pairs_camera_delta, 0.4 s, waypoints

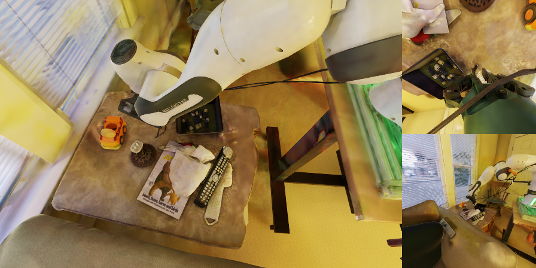R -139 -96 796, 11 26 96, -90 -39 21, 28. Camera 721, 0 -45 -89

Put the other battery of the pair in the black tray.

position x=+5 y=+6 z=+27 rotation rx=-0.4 ry=+1.5 rz=+3.5 grip=+1
